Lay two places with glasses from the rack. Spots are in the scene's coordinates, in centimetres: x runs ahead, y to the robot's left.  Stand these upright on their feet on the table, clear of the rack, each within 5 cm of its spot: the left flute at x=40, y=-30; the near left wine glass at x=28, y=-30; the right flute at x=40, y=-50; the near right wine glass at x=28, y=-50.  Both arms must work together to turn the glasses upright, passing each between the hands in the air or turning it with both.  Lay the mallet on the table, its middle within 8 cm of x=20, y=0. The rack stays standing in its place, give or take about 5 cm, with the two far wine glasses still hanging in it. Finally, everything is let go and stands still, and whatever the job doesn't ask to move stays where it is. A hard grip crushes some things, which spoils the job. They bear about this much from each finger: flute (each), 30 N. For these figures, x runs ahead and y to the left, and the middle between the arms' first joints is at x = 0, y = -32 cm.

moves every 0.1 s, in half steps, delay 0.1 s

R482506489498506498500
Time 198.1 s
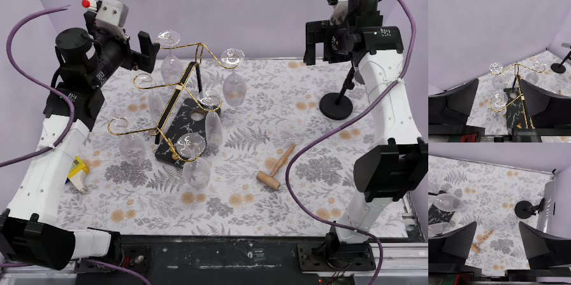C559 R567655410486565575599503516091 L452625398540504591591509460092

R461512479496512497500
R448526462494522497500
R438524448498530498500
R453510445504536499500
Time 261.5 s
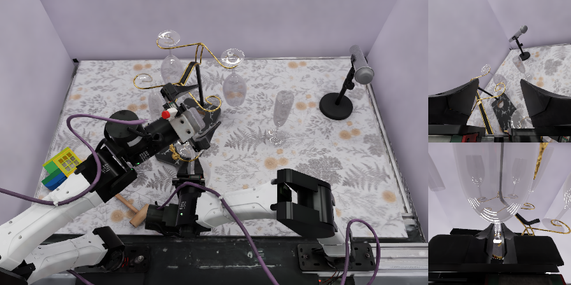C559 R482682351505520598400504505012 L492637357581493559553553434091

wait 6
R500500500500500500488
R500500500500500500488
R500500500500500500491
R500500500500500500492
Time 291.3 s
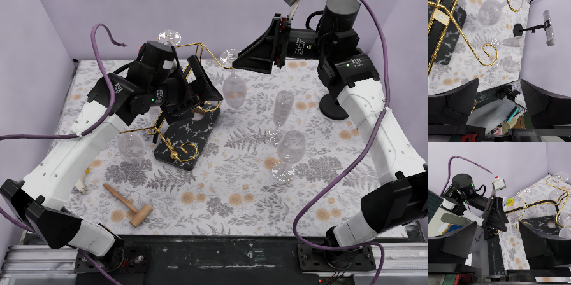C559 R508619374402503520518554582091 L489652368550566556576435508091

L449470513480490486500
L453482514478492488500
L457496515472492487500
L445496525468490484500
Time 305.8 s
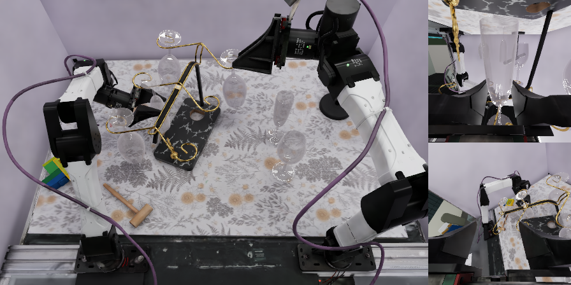C559 R508619374402503520518554582091 L457690395587549493507502600046

L526492535
L516496546501494496500
L509504552499490496500
L494508556497486493500
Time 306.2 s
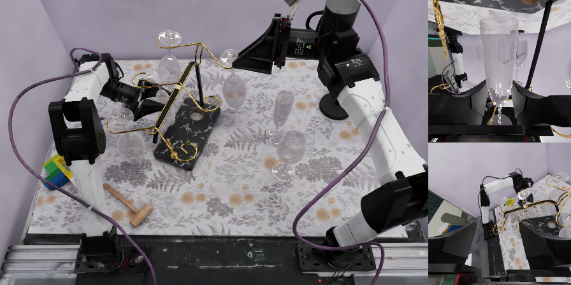C559 R508619374402503520518554582091 L460688399586551494507500600046

L484508558497484493500
L469504560499480494500
L457502559501478492500
L444500553501476492500
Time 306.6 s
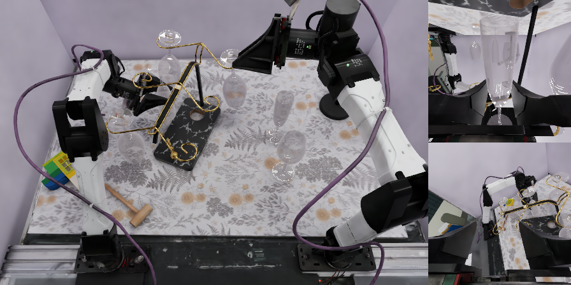C559 R508619374402503520518554582091 L459689405586551498501501600046

L434500549501476492500
L439500544501478492500
L449500536501482492500
L461500528503486492500
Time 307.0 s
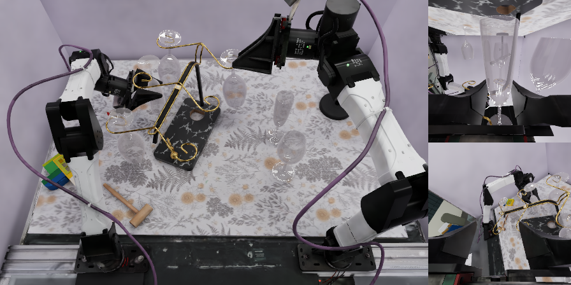C559 R508619374402503520518554582091 L452689410586551506492501600046

L465500524503488492500
L468500523503490492500
L466500520503490492500
L466500520503490492500
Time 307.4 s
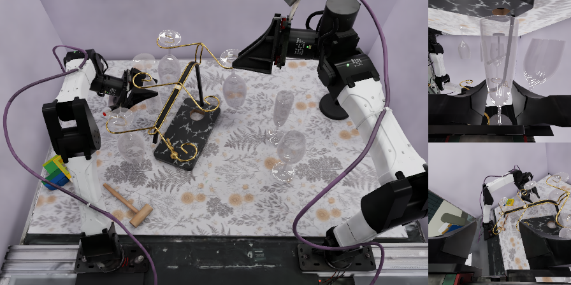C559 R508619374402503520518554582091 L448689412585551510488501599046

L469502517503490492500
L471502517503490492500
L477502516503492492500
L481502513501494492500
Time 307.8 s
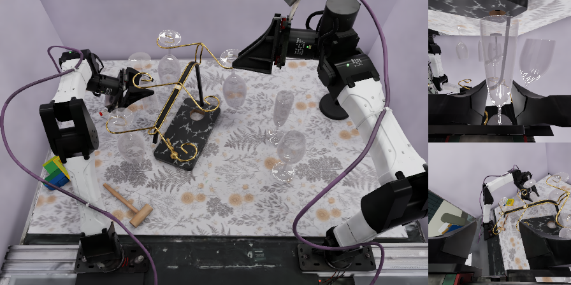C559 R508619374402503520518554582091 L445689413585551512486501599046

L486502512501496492500
L486502512501496492500
L486502510502496490500
L486502508502496490500
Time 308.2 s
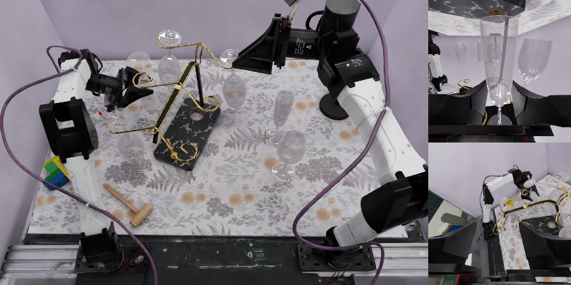C559 R508619374402503520518554582091 L445689413585551512485501599046

L489500506501496492500
L493502505501498494500
L499502504
L502504502
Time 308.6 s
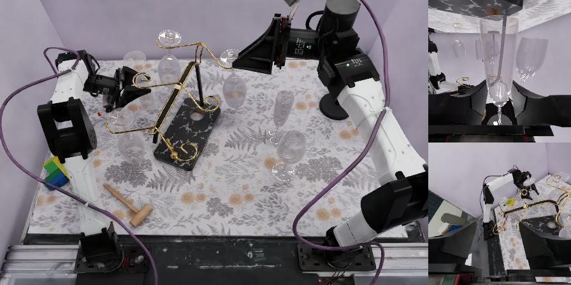C559 R508619374402503520518554582091 L443689414586548514483501599046

L502504500
hold
hold
hold
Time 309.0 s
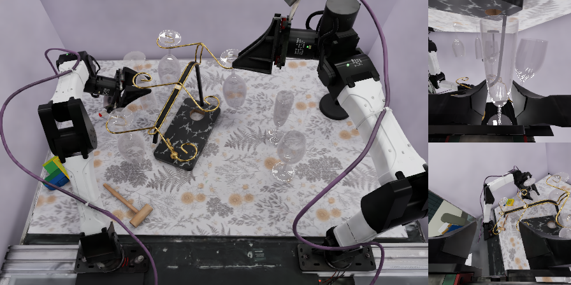C559 R508619374402503520518554582091 L443690415587548514483501599046

hold
hold
L491488505510498502500
L482478511518496503500
L470456521534496504500
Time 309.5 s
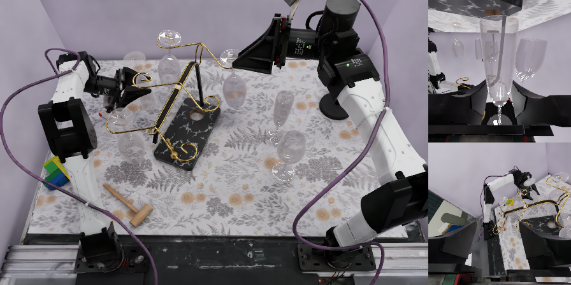C559 R508619374402503520518554582091 L443690415587548515483500599046

L459432527548494504500
L459408527560496505500
L463388526568498508500
L475370518574502509500
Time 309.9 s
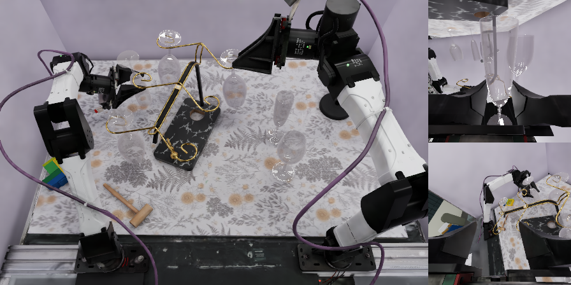C559 R508619374402503520518554582091 L437687419586545525480484597046

L481360513576504509500
L489356506578506510500
L490356500577506512500
L497358491577506512500
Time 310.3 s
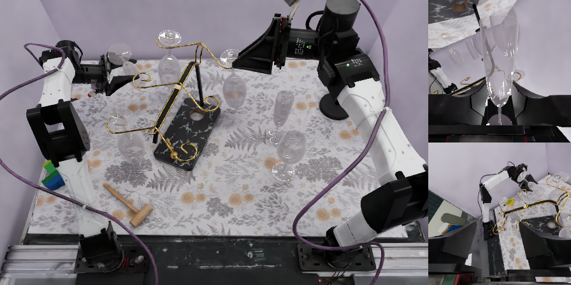C559 R508619374402503520518554582091 L435676421585540534482461591046

L503358484577508512500
L511362472577510512500
L519372461575512513500
L531388451571516513500
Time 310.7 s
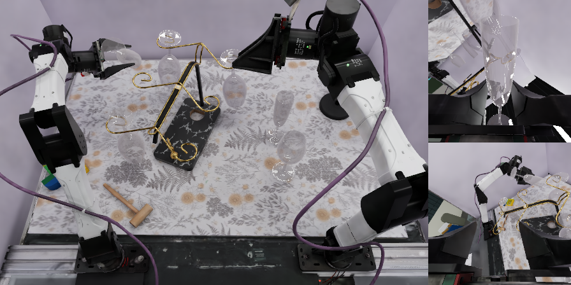C559 R508619374402503520518554582091 L436659418585531542488433573046

L540396444571518515500
L532418457557514512500
R495502503491498503500 L543426451554516514500
R490506508483496503500 L556430445556518514500
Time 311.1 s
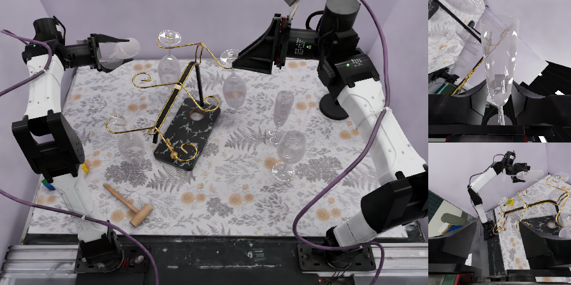C559 R508619374402503520518555582091 L438649413587524544494418556046

R490506510483496505500 L551442450547516512500
R480512519474494508500 L561438444552518513500
R474514522466490508500 L563434440556518514500
R474512520468490509500 L556446447551516513500
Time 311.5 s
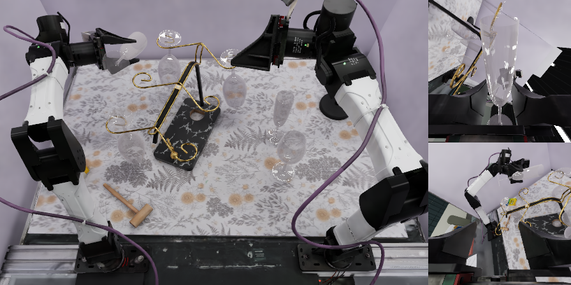C559 R506621376402503519516563576091 L446645406589521540502410543046

R474514522464490510500 L563446442552518513500
R474506520463490512500 L567446443555520512500
R477498514470490511500 L560456448549516511500
R475502514468488511500 L569456443551518511500
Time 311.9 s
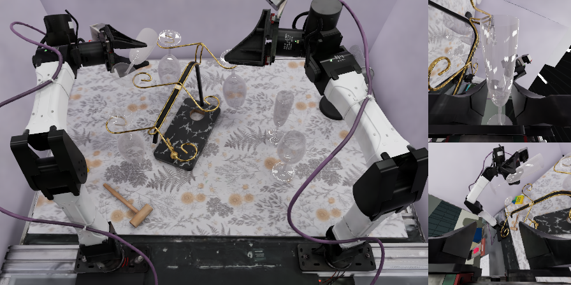C559 R503624379401502515512576564091 L454641399591518536508405529046

R475504518466488510500 L571454442553518509500
R477502516468490511500 L566458447551516509500
R475500518466490510500 L571460445553516509500
R475498516468490511500 L566460449554514507500
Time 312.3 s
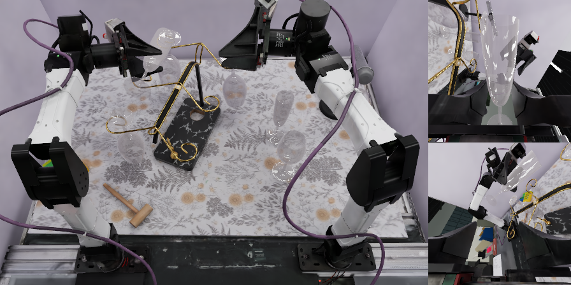C559 R499627382401501512507586550091 L464638391594516529513402512046

R477496514470490509500 L563466452552512507500
R482494509478492508500 L544470467542506505500
R486492508483492507500 L537470476540502505500
R489488506487494506500 L529474483538500505500
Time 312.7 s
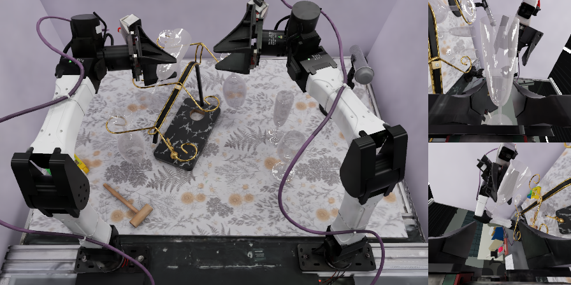C559 R496629385400499509502594535091 L473635383597513521514401495046

R489492506489494506500 L531478483533500506500
R488496508489494504500 L529478483533498506500
R489498506489494504500 L525476486532496506500
R491498506491494505500 L520476489530494503500
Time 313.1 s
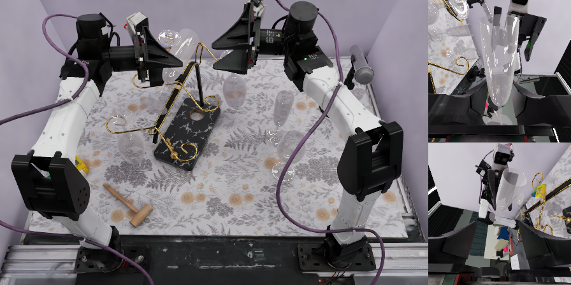C559 R495629386400498507500596528091 L477635380598512518515402487046

R491496505493496505500 L520476489528494503500
R491494505493496503500 L520480491526494503500
R491496505493496503500 L522480492526496503500
R493498505495496503500 L517478495524494502500
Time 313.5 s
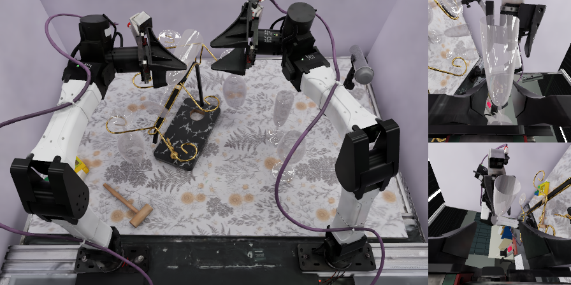C559 R494629386400497506498597524091 L479634378598512517515403482046

R493498505 L512480500522492502500
R495498503 L508480501520490502500
R496498501 L506480503518490501500
R496498501 L506480503518492503500
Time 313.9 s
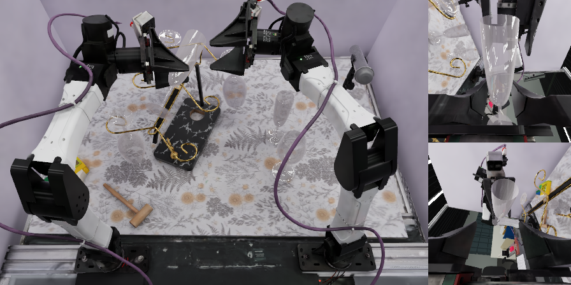C559 R494629387400496506498597522091 L480634378598512516515403480046

R498498502 L506480503518492503500
L504480501516492503500
L502480500512494500500
L500484502510496500500
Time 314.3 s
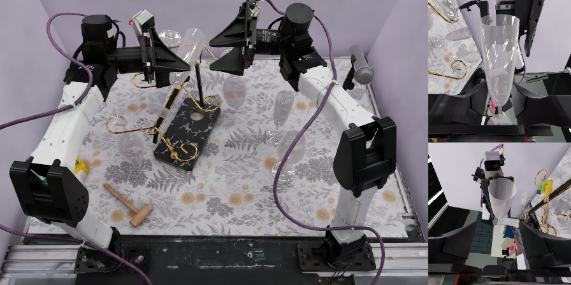C559 R493629387400496504497597522091 L481633378597512520517405475046

R500496500 L499492504
L501500504
L501502504
hold
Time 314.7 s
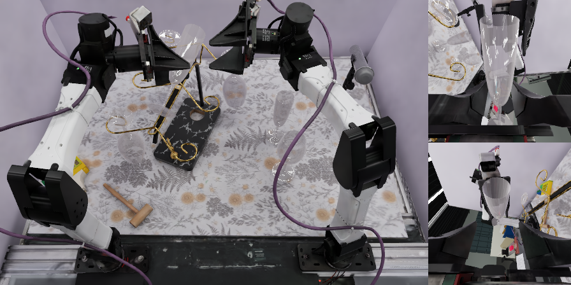C559 R493628387400495504497597523091 L480631378597511522517405472046

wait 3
R485498503
R470496507500504500500 L502504502
R451494514500506500494 L500504502
R442496518498508498494 L500506502
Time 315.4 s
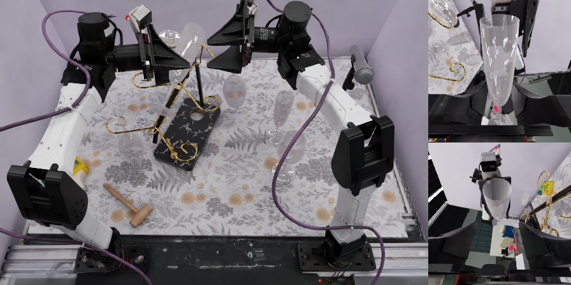C559 R491627386400495503496597524090 L481631378597511522517406472046

R451500524498510498488 L500504502
R460504530496512497488 L500504502
R468508529496512497490
R473506528498512498500
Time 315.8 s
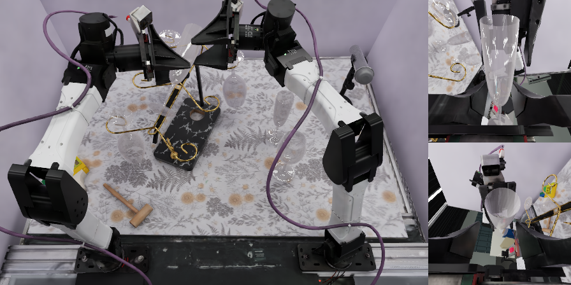C559 R483625387400495503496597524076 L481632378597511522517405472046

R480506523498510498500
R482506519498508498500
R485506518500508498500
R482504519500508498500
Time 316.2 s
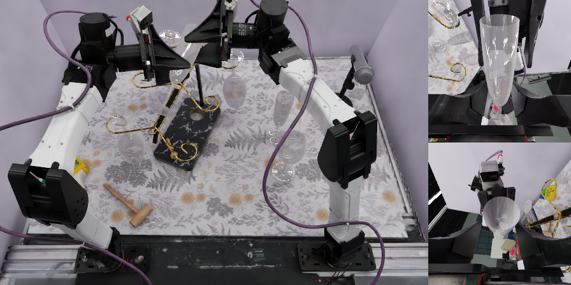C559 R480625389400495504496597523074 L481632378597511522517405472046

R481506517500508498500
R479506517500506498500
R485508516500506498500
R491508515500506498500
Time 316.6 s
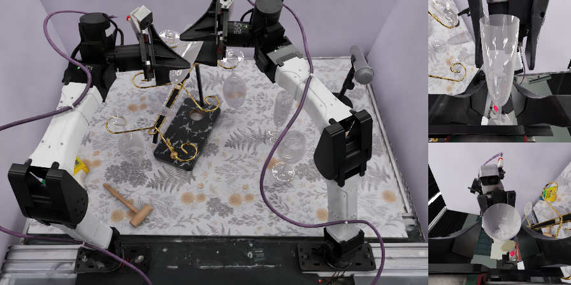C559 R477625390400495504496597523074 L481632378597511521517405472046

R498508514500508498500
R500506512500508498494
R500504512500508498494
R501504508500506498488
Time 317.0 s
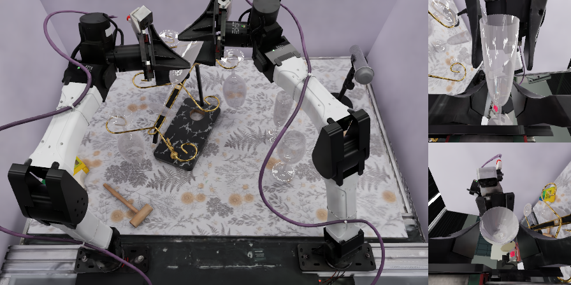C559 R476626390400496505497597523071 L481632378597511521517405472046

R499502506502504500488
R500500502502502500488
R500498500502500500488
R500498498502500500488
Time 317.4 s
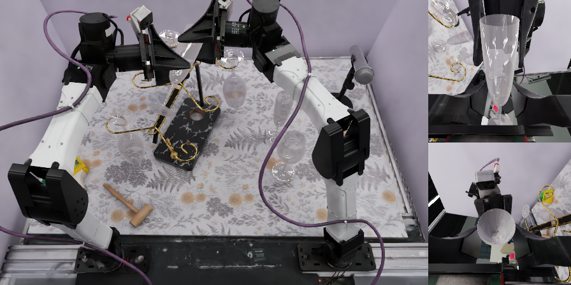C559 R476626392400496508498597523055 L481632378597511521517405472046

R500498498500498500488
R500498498500498500488
R500498498500498500494
R500498498500500500494
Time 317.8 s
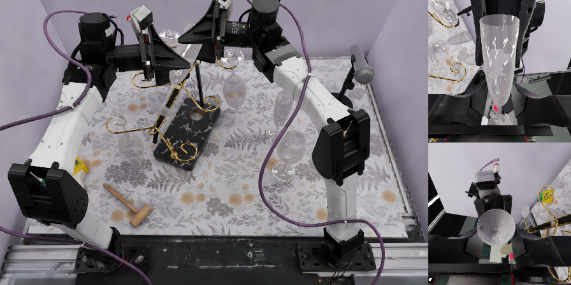C559 R476626392400496508498597523049 L481632378597511521517405472046

R500498498500500500494
R500498498500498500504
hold
hold
hold
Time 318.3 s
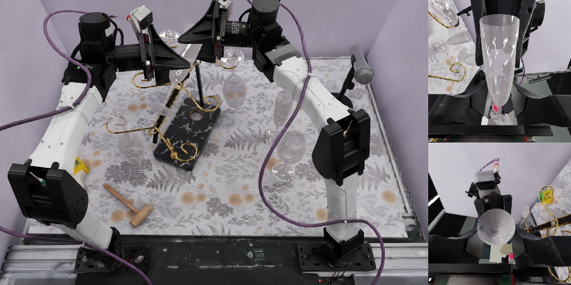C559 R476626392400496508498597523049 L481631378597511521517405472046

hold
hold
R521504496509500497500 L500502500498500500539
R540508491516502493500 L500502500498500500539
R568514486528504489500 L500502500498500500531
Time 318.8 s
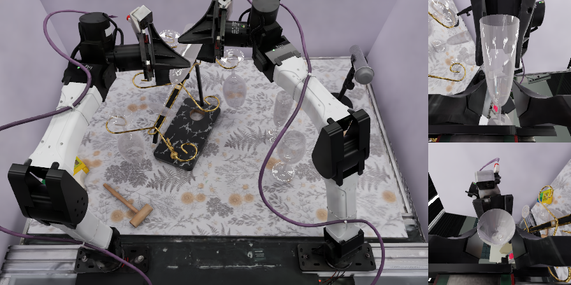C559 R476627391400497507499597526049 L481631378597511521517405472082

R590518475535504486500
R590506471535504488500
R594500464543504487500 L485498503500500500508
R589506457545502488500 L470494509500500500508
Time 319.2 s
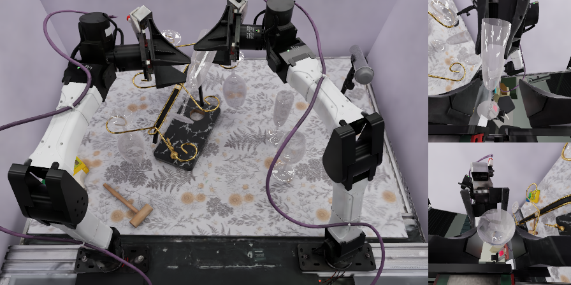C559 R488629391401502511506592539049 L481631378597511521517405473085

R578518461537500486500 L466494508500500500506
R580532461537500486500 L448488517
R582540464539500485500 L435490521
R574546460533500486500 L436492519
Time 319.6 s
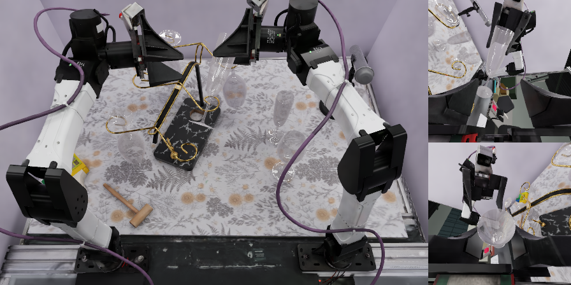C559 R499632387401506513512582555049 L474628380597510522516405473091

R568552457539500485500 L438500505488496500500
R563560454544498483500 L448508487474492499500
R550556458537498486500 L463508481472492497500
R543566465539498485500 L458504472468488496500
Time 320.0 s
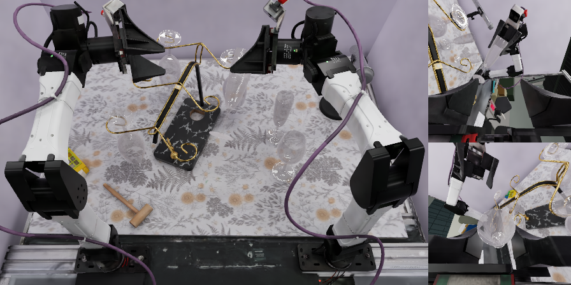C559 R508640383402511516519570569049 L465629382596512526517403483091

R536578470544498483500 L454500463465486494500
R527568474533498486500 L464496461470488495500
R522576480535500484500 L462500453465488492500
R517578487542504483500 L461506446459486491500
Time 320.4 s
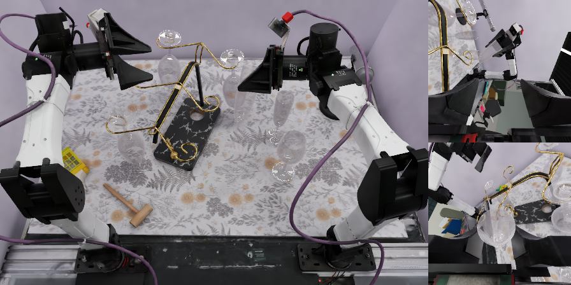C559 R511649380402514516521556580049 L458628380594514532517401496091

R516568489535504486500 L468510454463490491500
R510572492540506483500 L460514450461486489500
R506572499546506482500 L461516444460486487500
R503564496541504485500 L468516450468490488500
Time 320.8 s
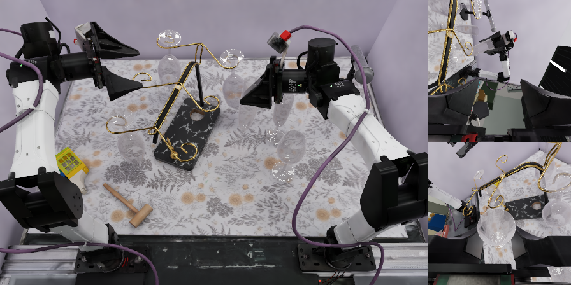C559 R513660379404520521527542587049 L452630374591517537512402515091

R494572497542502483500 L465514447468488486500
R489572504546500482500 L467518445466488484500
R491564505542500483500 L472520450470490485500
R485570505542496481500 L468522450469486482500
